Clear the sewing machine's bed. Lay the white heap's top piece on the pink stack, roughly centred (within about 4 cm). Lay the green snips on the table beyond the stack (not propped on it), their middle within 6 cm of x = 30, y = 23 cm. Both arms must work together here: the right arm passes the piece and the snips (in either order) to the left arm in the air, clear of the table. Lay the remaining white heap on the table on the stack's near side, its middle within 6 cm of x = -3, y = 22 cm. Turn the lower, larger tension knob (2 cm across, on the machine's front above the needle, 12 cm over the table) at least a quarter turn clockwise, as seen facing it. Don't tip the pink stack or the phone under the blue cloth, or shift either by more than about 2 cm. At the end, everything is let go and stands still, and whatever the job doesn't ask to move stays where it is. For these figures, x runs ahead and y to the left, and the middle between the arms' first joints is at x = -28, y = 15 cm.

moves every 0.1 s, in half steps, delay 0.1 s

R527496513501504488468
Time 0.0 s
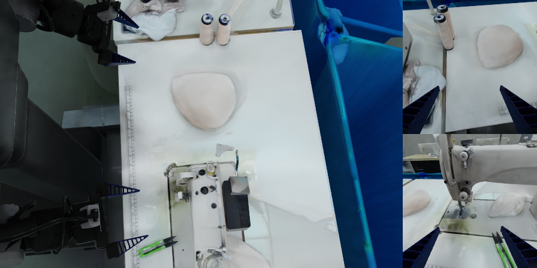C573 R468736270594528522523502403104e352671247 L459739381580559497497498400103e341674382

R553492527503508474468
R549494527503508478481
R539498524503508484469
R539496522503506482472
R537498518501506484485
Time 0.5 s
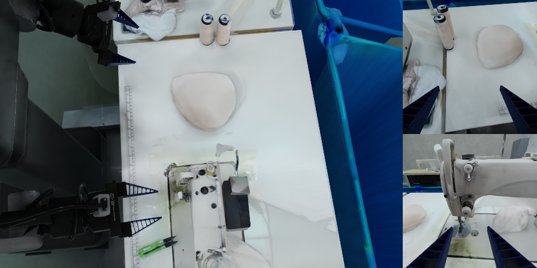C573 R479734276598511516516501401052e357680257 L459739381580559497497498400103e341674382

R529498512501506488500
R518498507502504492500e520516493
R516500505e517512485
R510502509e511508491 Le500500500
R512500505500502498500
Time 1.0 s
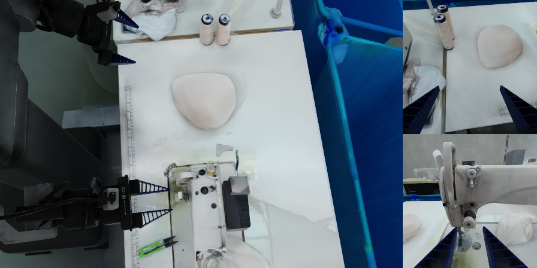C573 R484734278599503513513500401044e363686260 L459739381580559497497498400103e341674382

R512500505500504498500
R514498505500504496500
R514500501e514510493
R514500501500504498500e515510487
R514498507
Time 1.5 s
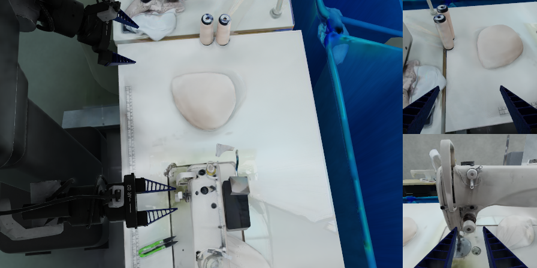C573 R488734278600501510510500400044e365688261 L459739381580559497497498400103e341674382

R508498508500500498465
R502500502500500498465
R500500500500500500479
R502500502500500500491
R502500502500500500491
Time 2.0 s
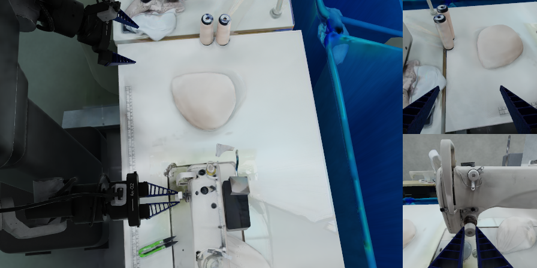C573 R489734279600500509509500400019e367689259 L459739381580559497497498400103e341674382

R500500502500500500491
R500500502544500504490
R502500502588500509490
R502500502598498509490
R500500502598498507490e530502429
R500500502598500507490e536502434
R502500504598498509490
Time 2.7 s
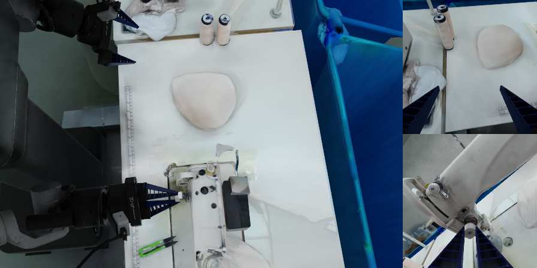C573 R489734279600500508506573432019e371689247 L459739381580559497497498400103e341674382

R502500504598498509490
R500500502598498507490
R500500502598500507490
R500500502598498509490
R500500502554498505490
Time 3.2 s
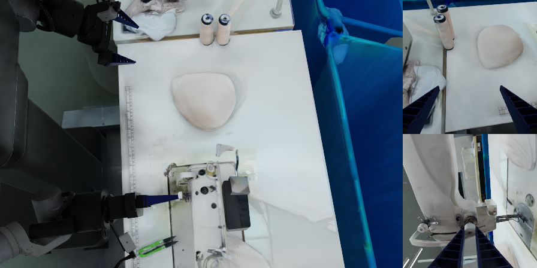C573 R489734279600500509498598521019e380690237 L459739381580559497497498400103e341674382

R502500502508500500490
R500500502
hold
hold
hold
R500500502500500500525
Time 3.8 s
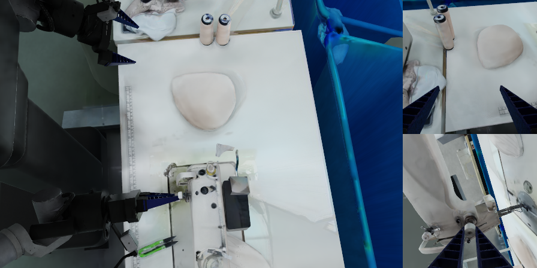C573 R489734279600500509497594534019e382690235 L459739381580559497497498400103e341674382

R500500502500500500525
R500500502500500500517
hold
hold
hold
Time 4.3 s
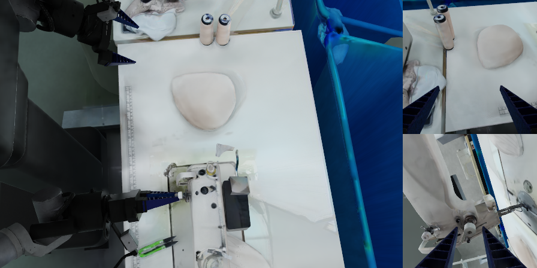C573 R489734279600500509497594534042e382689235 L459739381580559497497498400103e341674382

hold
R473502489488494499500
R445504477478488501500
R455506478482492503500
R479504487480492501500
R487504487470488500500
R489510479466486502500
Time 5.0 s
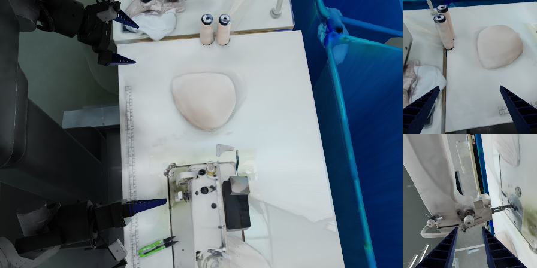C573 R481735276598503517494599516042e379684228 L459739381580559497497498400103e341674382

R491508480466486502500
R493508480466486502500
R493510480466486502500
R495510480466486500500
R493510480466486500500
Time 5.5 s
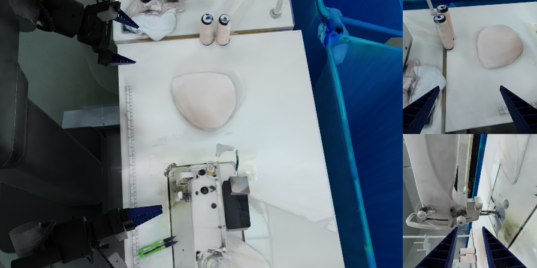C573 R478738272595512528493598483042e378677220 L459739381580559497497498400103e341674382

R493510480466486502500
R493510478466486502500
R495508478466486500500
R495510480466486500500
R495510480466486502500
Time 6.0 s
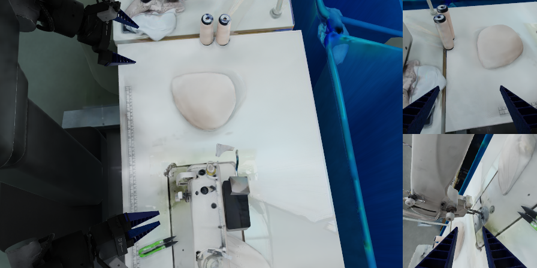C573 R477741267591523535496587452042e378671215 L459739381580559497497498400103e341674382

R493508480466486502500
R493508480466486500500
R495510480466486500500
R495508478466486502500
R495508478466486502500
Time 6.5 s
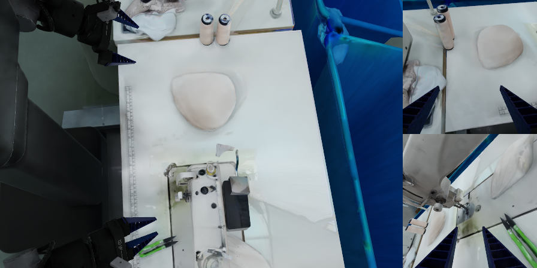C573 R475744263585537538504567426042e376666213 L459739381580559497497498400103e341674382

R495508480466486500500
R495508480468486500500
R495508480468488502500
R495508480466488502500
R495506480466486500500
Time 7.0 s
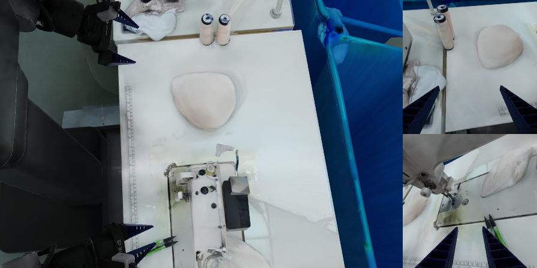C573 R473747258579550535514541410042e373664214 L459739381580559497497498400103e341674382

R495508478466486500500
R497504486482494501500
R499502490486494501500
R497506486478490501500
R497504486478492499500
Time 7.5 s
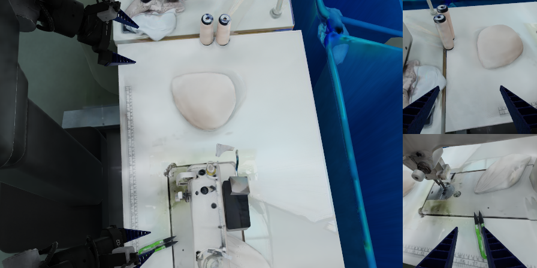C573 R472749254575559530524519405042e369665216 L459739381580559497497498400103e341674382

R497504488482494501500
R497506488480492501500
R499504488478492499500
R498504492486496501500
R498500496e504496494
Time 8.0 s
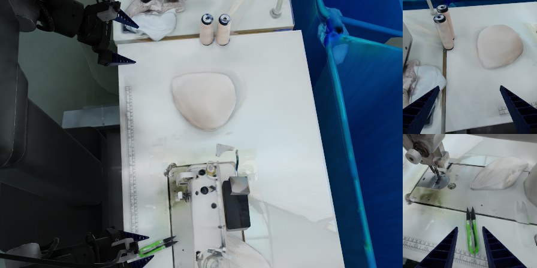C573 R471751251573564524531501405042e367666219 L459739381580559497497498400103e341674382

R500498496e505494490
hold
hold
hold
R504520502502494498500
R508536502500490500500
